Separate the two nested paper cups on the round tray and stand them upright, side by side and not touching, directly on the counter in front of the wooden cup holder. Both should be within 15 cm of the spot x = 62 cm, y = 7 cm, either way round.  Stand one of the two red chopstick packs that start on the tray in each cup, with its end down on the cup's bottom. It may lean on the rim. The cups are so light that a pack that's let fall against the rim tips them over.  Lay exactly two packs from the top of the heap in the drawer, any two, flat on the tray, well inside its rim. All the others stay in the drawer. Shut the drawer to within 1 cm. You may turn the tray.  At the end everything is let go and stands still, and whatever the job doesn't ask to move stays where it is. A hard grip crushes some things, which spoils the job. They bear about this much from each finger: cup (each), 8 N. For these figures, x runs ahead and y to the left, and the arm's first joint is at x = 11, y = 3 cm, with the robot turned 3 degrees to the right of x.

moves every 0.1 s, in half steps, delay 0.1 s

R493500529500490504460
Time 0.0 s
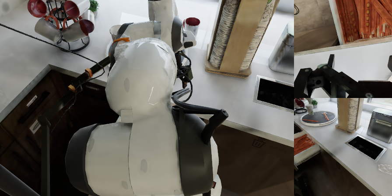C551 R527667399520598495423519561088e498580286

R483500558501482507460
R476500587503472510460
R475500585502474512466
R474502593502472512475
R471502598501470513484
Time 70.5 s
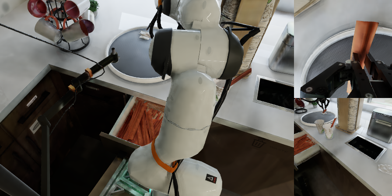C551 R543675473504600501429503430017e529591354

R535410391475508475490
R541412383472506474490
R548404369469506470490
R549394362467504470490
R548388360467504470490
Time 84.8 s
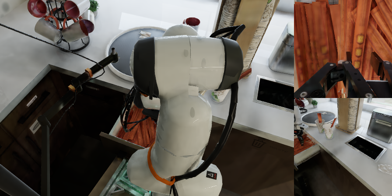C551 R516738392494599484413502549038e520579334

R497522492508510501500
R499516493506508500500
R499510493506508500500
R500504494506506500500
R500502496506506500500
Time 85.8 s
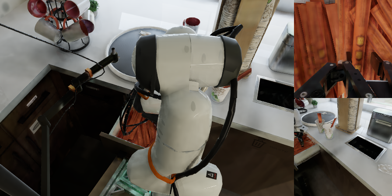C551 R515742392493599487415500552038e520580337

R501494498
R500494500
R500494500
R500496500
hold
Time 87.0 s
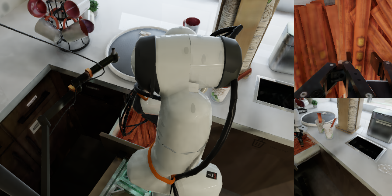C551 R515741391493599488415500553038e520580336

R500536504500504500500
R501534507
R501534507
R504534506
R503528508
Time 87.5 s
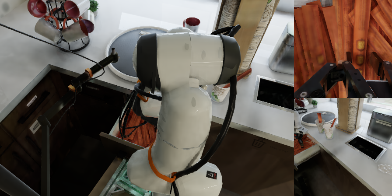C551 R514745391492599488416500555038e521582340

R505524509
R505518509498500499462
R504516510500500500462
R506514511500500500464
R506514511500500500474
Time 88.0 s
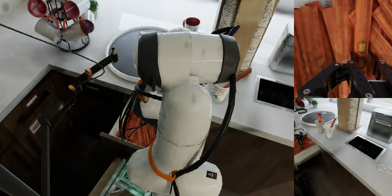C551 R514746390492599488417500555022e521582341

R504512510498500499483
R503510510498500499483
R503510508498500499483
R501510507
R501510507
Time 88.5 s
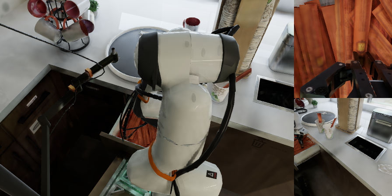C551 R515747391492599488417500555017e521583342

R501510507
R501510507
R502510505
R502510505
R502510505
R502510505
R502510505
R502510505
R502510505
R502510505
R501482507
R500456506495502502490
R499424504491504507490
R494396498487508510490
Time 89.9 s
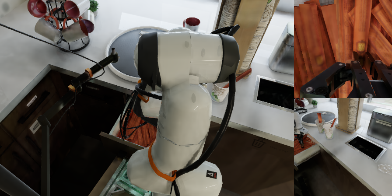C551 R514745391492599487417501556017e521582340

R488380482490506509490
R481376467493502506490
R478378452
R477380445501498503490
R481382451504498500490
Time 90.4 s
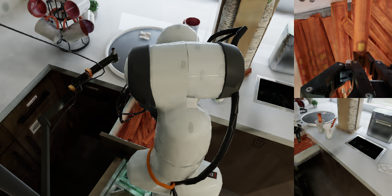C551 R512728391488598483419501559017e517577324

R484380459508500497490
R489380474509500495490
R491382486509502495490
R493416484506502496490
R494448483
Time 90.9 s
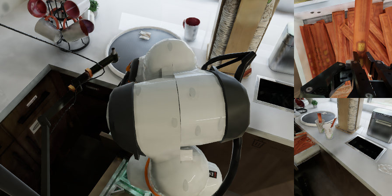C551 R510708390490599488419500559017e512575301

R495474481
R496490479
R496498479
R496498483
R498496488
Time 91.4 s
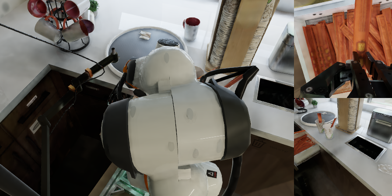C551 R509704389491599488419500559017e511576295

R500496494
R503496497
R504498500
R504500501
hold
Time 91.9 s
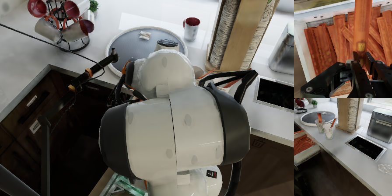C551 R509703387491599488420500560017e510576293

hold
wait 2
R503496531
R504490560
R507486589
R506490587
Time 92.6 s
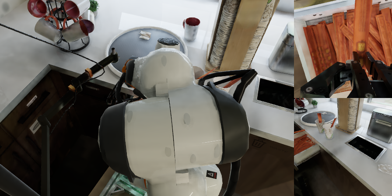C551 R509702390491599489420499560017e510576294

R510496594
R512498600
R513496608495498496490
R511498591
R510500592
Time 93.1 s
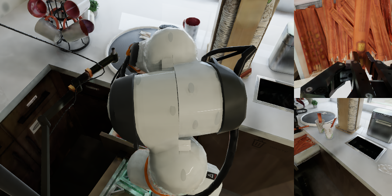C551 R510699405490599491420498560017e512575307

R509502596
R511502606
R510504592
R511506595497502497490
R510508599
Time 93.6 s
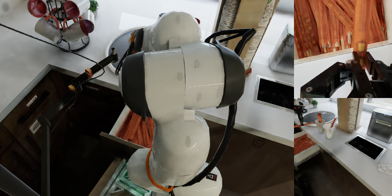C551 R511698420491599490420498559017e516576321

R511508608
R509508590
R510512594
R510516599495500496490
R510516610496500494490
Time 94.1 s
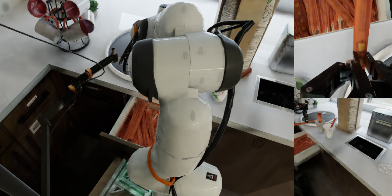C551 R512697435490599491420498560017e519579333

R510516594
R509520596
R507520600
R506520610
R503520594
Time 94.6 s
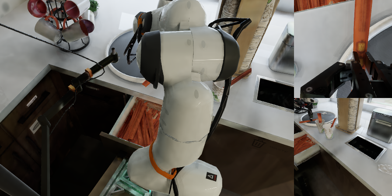C551 R513698450491599491420498560017e523585346

R504522598498500495490
R505524601499500493490
R507522611499500491490
R508522594499502491490
R508524598499502491490
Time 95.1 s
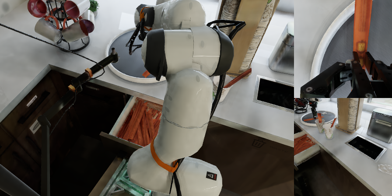C551 R512698466490599492419497559017e525593358

R509526601499502491490
R511526608499500491490
R510526594499500491490
R507532589499502491490
R509536579498502488490
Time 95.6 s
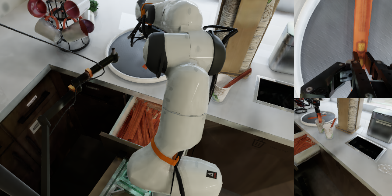C551 R512699480490599493419496559017e525603369

R508536572498502488490
R509534564500502489490
R508532555500502489490
R509528542500500489490
R510530530498500488490
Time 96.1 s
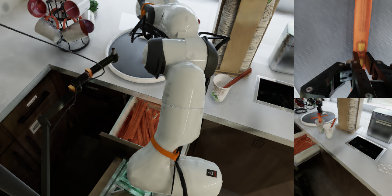C551 R512702490490599493420496559017e524613376

R509532521498500488490
R509536516498500488490
R508538512498500488490
R508540512498500488490
R508534512500500489490
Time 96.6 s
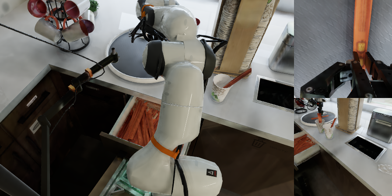C551 R512705492490599493419497559017e524617378

R508528512500500489490
R508522512500500489490
R510520513502500490520
R508520512502500490520
R508520512500500489520
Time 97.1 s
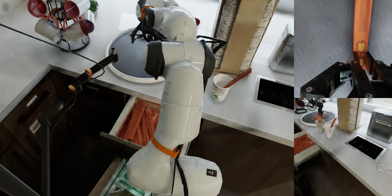C551 R513706492491599492419497559021e524618379

R506518511502502490513
R503514510500502494500
R501508507
R502502505
R504502501
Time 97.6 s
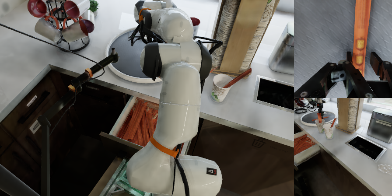C551 R513708493495600492419500559037e522620380

R504502500
R503502499
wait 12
R496468477501498503500
R493434454502494505500
R485432425503492508493
R477438400504488510493
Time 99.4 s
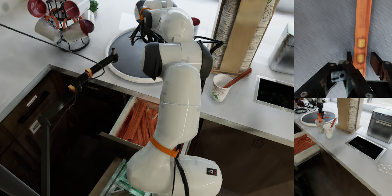C551 R514707492495600492420500560037e523618379

R471452383506486513494
R475470395504488512500
R477480390504488512500
R477482385506486513500
R475484380507486514500
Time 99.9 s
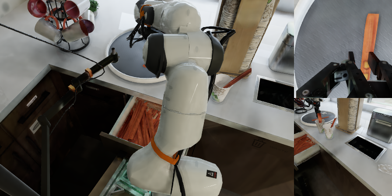C551 R510702479489599492417496556030e525603368

R480480399507488509500
R480480395507488509500
R476482393509488510500
R473484386509488510500
R480486404510490508500
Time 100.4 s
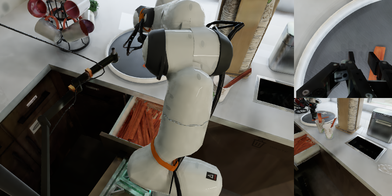C551 R507702464484598492414490551030e525593358

R479488401509492506500
R476492398509492506500
R473496390509492506500
R478494409509494504500
R478496409510494502500
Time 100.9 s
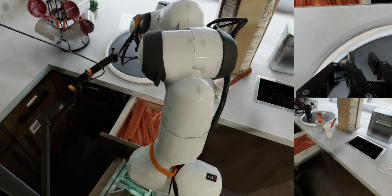C551 R502703448481598491413487547030e523585347

R477500407510494502500
R472506398510494502500
R480502416509496499500
R480506415509496499500
R477512413511496500500
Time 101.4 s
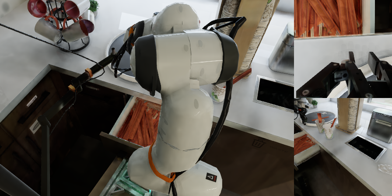C551 R497706434481598491412487545030e519581338

R473520407511496500500
R479514423509496499500
R480524427510496502500
R480534432511494504500
R478548426510494506500
